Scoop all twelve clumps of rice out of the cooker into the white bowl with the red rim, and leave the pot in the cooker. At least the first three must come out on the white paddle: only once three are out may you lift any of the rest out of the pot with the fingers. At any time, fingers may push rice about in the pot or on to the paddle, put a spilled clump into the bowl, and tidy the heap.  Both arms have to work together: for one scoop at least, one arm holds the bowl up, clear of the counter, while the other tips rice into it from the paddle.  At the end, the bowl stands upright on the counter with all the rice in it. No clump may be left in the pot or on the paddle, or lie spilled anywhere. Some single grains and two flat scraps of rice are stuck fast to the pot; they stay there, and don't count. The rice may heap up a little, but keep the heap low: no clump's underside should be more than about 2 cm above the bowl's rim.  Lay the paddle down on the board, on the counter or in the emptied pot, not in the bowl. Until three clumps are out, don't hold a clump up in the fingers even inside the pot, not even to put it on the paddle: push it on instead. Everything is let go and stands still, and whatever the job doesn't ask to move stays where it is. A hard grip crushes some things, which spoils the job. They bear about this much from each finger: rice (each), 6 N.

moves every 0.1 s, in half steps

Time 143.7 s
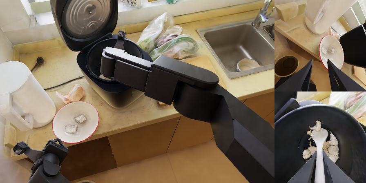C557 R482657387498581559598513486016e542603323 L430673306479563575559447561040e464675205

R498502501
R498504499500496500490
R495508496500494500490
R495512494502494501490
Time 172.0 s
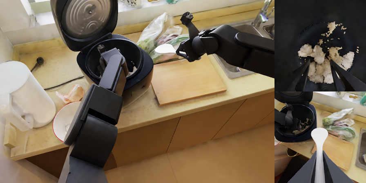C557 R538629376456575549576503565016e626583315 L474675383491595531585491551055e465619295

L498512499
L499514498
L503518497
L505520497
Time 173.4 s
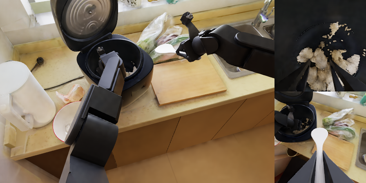C557 R538629376456575549576503565016e626583315 L473678384491594533587491548052e465618295

L505498510504520507500
L499498510504522509500
L493500510503522511500
L489502509505520512500
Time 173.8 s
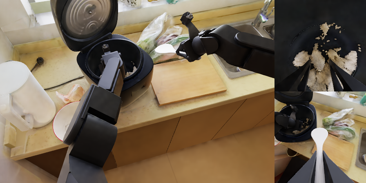C557 R538629376456575549576503565016e626583315 L475678387492593536594495533050e464618295

L486500511505520510500
L483504508504522509500
L486502504502512507500
L489502501
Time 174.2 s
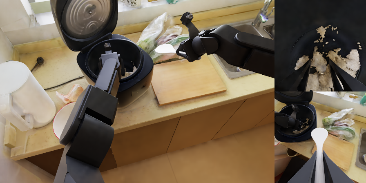C557 R538629376456575549576503565016e626583315 L473678388493592539597498523050e463618295

L496502499
L496500499
hold
L496502499
L496502501
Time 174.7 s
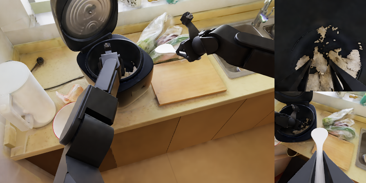C557 R538629376456575549576503565016e626583315 L473678388492592539597499523050e463618295

hold
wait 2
L502506499
L506508500
L508512500
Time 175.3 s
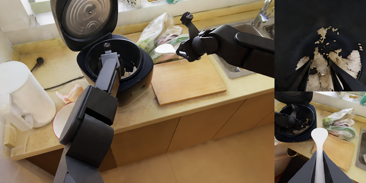C557 R538629376456575549576503565016e626583315 L472678389491591541597499522050e463618295

L509516498
L509518496
L514518496
L512520495
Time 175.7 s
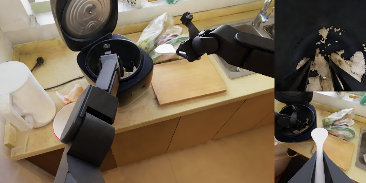C557 R538629376456575549576503565016e626583315 L472680389491591541598500522050e463617296

L512520495
L500500500500500500500
L500500500
L504500501
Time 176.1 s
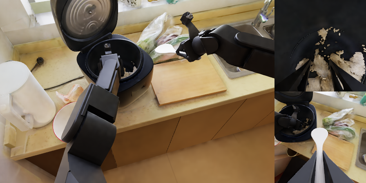C557 R538629376456575549576503565016e626583315 L472680390490590542598500522050e464616296

L502504499
L501504498
L504508495497498497500
L505510491495496496500
L507512492495498496500
L509516490
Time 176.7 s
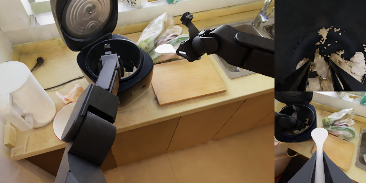C557 R538629376456575549576503565016e626583315 L472680390490591541598501522050e464616296

L509516490
L511518491
L511520491
L512522489
L512522489
L511520491
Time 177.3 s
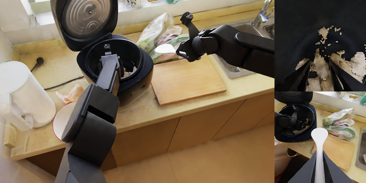C557 R538629376456575549576503565016e626583315 L472680389490591541598501522050e464617296

L511520491
L512520489
L508518488
L507518490
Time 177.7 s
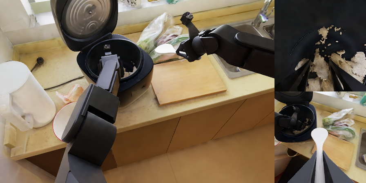C557 R538629376456575549576503565016e626583315 L472681389490591541598500522050e464617296

L507516492
L500500500500500500500
L500500500
hold
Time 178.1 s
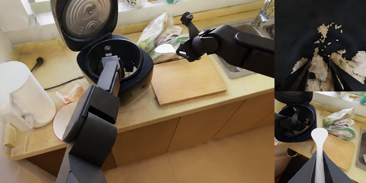C557 R538629376456575549576503565016e626583315 L472682389491591540597500522050e465617296

hold
L504496501500502500505
L504494501500502500506
L504494501
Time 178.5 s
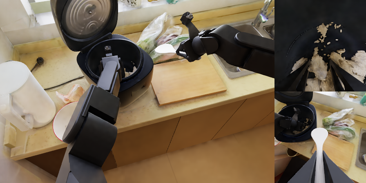C557 R538629376456575549576503565016e626583315 L473682388491591540597500522053e465617296

L503496503
L501496502
L499496502
L501496502
L501496502
L501496502
L499496502
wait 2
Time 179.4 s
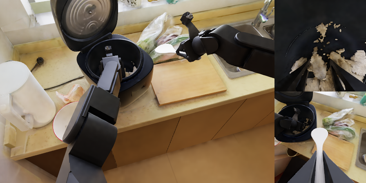C557 R538629376456575549576503565016e626583315 L473682388491591540598500522054e465617296

hold
L498498501
L498498501
L498498501
L498498501
hold
L498498501
L498496501
L498496501
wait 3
L498498501500500500495
L499500502500498500495
L498498501500498500495
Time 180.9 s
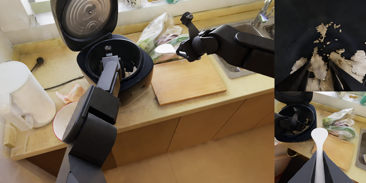C557 R538629376456575549576503565016e626583315 L473682389491591540598500522049e465618296

hold
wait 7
L502502499500500500505
L501502498500500500505
L502500501500500500505
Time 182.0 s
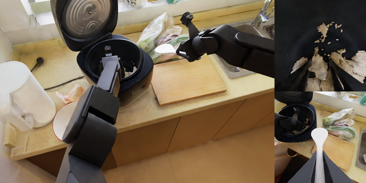C557 R538629376456575549576503565016e626583315 L472682388491591540597500523051e465617296

L503496503
hold
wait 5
L501502498500500500495
L500502500500500500495
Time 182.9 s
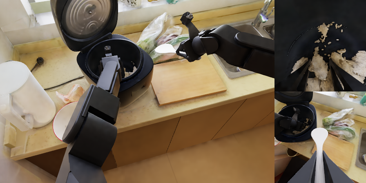C557 R538629376456575549576503565016e626583315 L472682388491591540597500523049e465617296

L501496502502500499495
hold
L506496502
L506498502
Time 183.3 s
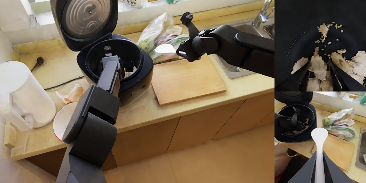C557 R538629376456575549576503565016e626583315 L472682388491591540597500523046e465617296

hold
hold
hold
hold
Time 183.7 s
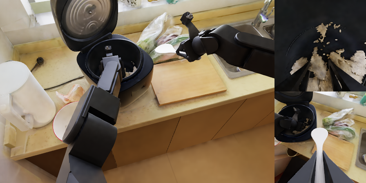C557 R538629376456575549576503565016e626583315 L473682389491591540597500523046e465618296

hold
L496500501
L496500499
L496500499
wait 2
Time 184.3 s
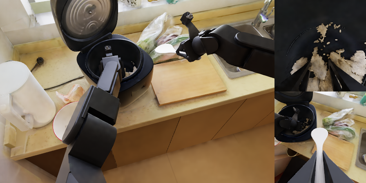C557 R538629376456575549576503565016e626583315 L473682389491591540597499523046e464618296

L498500499498500501505
L498500499498500501505
hold
hold
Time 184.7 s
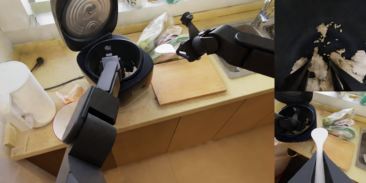C557 R538629376456575549576503565016e626583315 L473682388491591540597500522049e464618296

hold
hold
hold
hold
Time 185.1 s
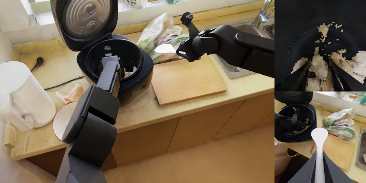C557 R538629376456575549576503565016e626583315 L472682388491591540597500523049e464617296

hold
hold
L502502501500502500495
L502502501500502500495
L502500501500500500495
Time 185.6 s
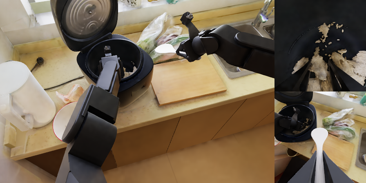C557 R538629376456575549576503565016e626583315 L472682388491591539597500523045e465617296

L504498501
L504498501
L504498501
L503496503
L503496503
L504498501
hold
L503496503
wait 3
L502500501500500500505
L502500501500500500505
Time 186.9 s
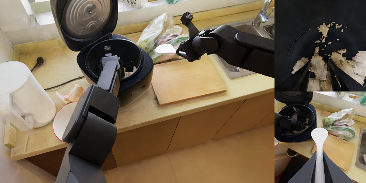C557 R538629376456575549576503565016e626583315 L472682388491591539597500523046e465617296

hold
hold
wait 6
L498500499500500500495
L498500499500500500495
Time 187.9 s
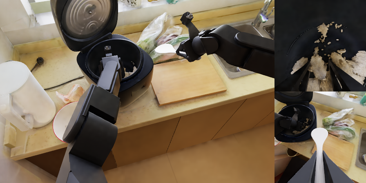C557 R538629376456575549576503565016e626583315 L472682388491591540597500523045e465617296

L500498500502500501495
hold
hold
hold
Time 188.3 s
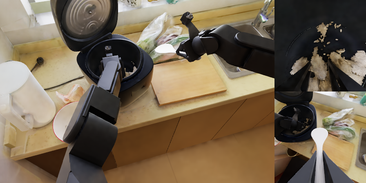C557 R538629376456575549576503565016e626583315 L473682388491591540597500523042e465617296

hold
L496500501
L494500500
L494502500
L494502500
L492502498
L494500498
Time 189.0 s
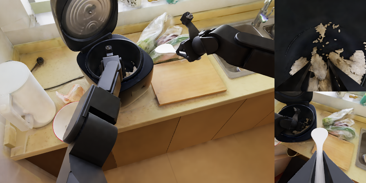C557 R538629376456575549576503565016e626583315 L473682389491591540597500522042e465617296

L494500498
hold
hold
hold
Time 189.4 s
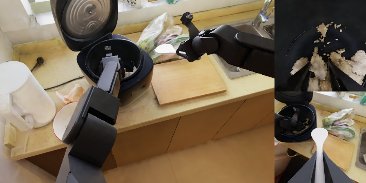C557 R538629376456575549576503565016e626583315 L473682388491591540597500523042e464618296

hold
L499500502500500500506
L499500502500500500506
hold
hold
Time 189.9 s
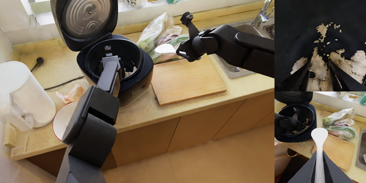C557 R538629376456575549576503565016e626583315 L473682389491591540597500522046e464618296

hold
hold
hold
hold
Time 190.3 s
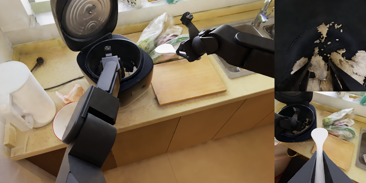C557 R538629376456575549576503565016e626583315 L472682388491591540597500522046e464618296

hold
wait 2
L502500499500500500495
L502500499500500500495
L503496503501500498495
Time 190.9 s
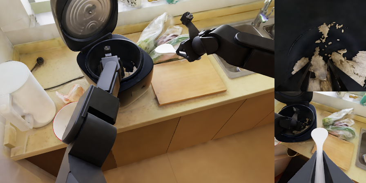C557 R538629376456575549576503565016e626583315 L472682388490591540597500523042e464618296

L503496503
L502500501
hold
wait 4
L502482499
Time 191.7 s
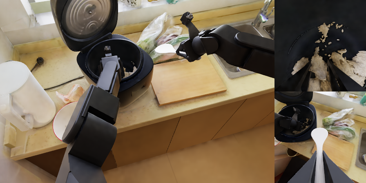C557 R538629376456575549576503565016e626583315 L472682388491591540597500523041e464617296

L502462501
L507436506506506500500
L502424507508508500500
L506408508512514501500
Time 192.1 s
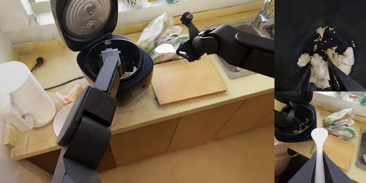C557 R538629376456575549576503565016e626583315 L474672387493592538598499521041e460619294

L509400505513516504500
L508396494515516504500
L507398483514518502500
L503402474516518503500
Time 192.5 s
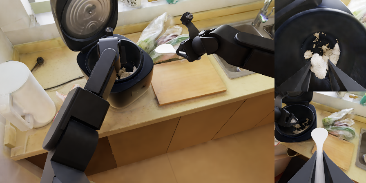C557 R538629376456575549576503565016e626583315 L477654385496590543599498512041e452619292

L500406465516518503500
L502408457513520504500e433486479
L501410454513518504500e433476481
L495436474511512505500
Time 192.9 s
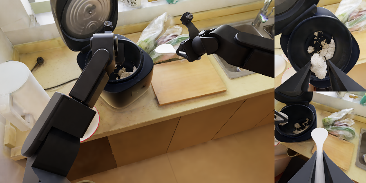C557 R538629376456575549576503565016e626583315 L477641377500588547600499502041e442618288

L497456495510508503500
L502486499
L499492498
L499492498
L499492498
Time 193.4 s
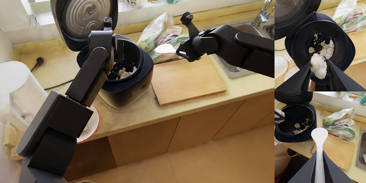C557 R538629376456575549576503565016e626583315 L477638376501587549600499500041e440617288

L497492497
L494494498
L494496500
hold
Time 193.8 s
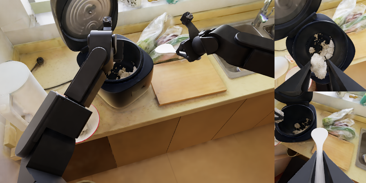C557 R538629376456575549576503565016e626583315 L477637376500587550600500500041e440617288

hold
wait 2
L503500497502500499500e499508496
L509504492506504495500e499526487
L516508482509510490500e501554475
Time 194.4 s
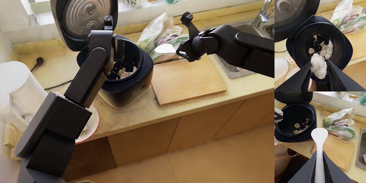C557 R538629376456575549576503565016e626583315 L478636376503585552600499496041e439619286

L515516471513512483500e504584457
L507516460516510480500e507602442
L487506451523506479500e509612428
L465500442526502481500e513616412
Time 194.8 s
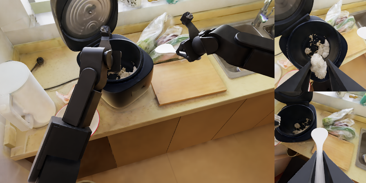C557 R538629376456575549576503565016e626583315 L478638368515577562599490488041e441638275

L437502430530494484500e517616397
L409506419528486489500e521610385
L390510404526480497500e525600378
L378512396524474503500e529586377
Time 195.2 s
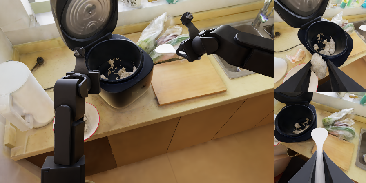C557 R538629376456575549576503565016e626583315 L461640352512563577599490493041e445658254

L380514388519472507500e531572380
L389516389512470510500e530556390
L407512398509474513500e525540405
L430510417505480512500e521528427
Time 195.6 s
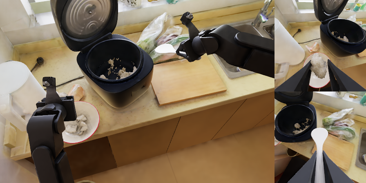C557 R538629376456575549576503565016e626583315 L441642333493557582600498509041e450668235

L455508445502486507500e515516454
L478504475501492502500e508508479
L490504491
L493508494
